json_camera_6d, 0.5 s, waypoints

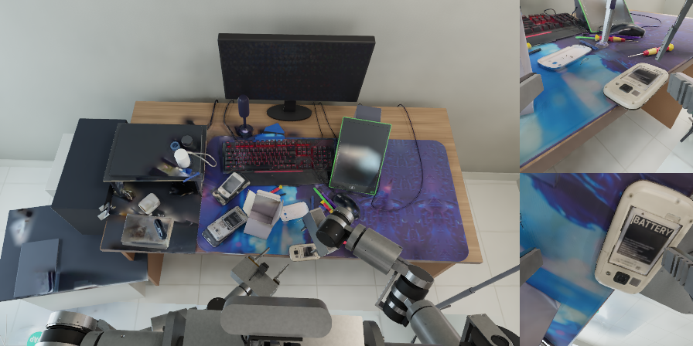R 173 241 1402, -24 39 89, 38 88 -29, 78. L 56 295 1351, 66 -51 56, 74 59 -33, 78. Camera 1402, -1 -49 -87
{"right": {"position": [0.173, 0.241, 1.402], "rotation": [0.893, -0.273, 0.358, 0.383, 0.878, -0.287], "gripper": 0.078}, "left": {"position": [0.056, 0.295, 1.351], "rotation": [0.155, -0.629, -0.762, 0.738, 0.587, -0.334], "gripper": 0.078}}

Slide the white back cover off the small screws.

{"right": {"position": [0.159, 0.201, 1.424], "rotation": [0.610, -0.759, 0.227, 0.781, 0.624, -0.012], "gripper": 0.078}, "left": {"position": [0.056, 0.295, 1.351], "rotation": [0.155, -0.629, -0.761, 0.738, 0.586, -0.335], "gripper": 0.077}}
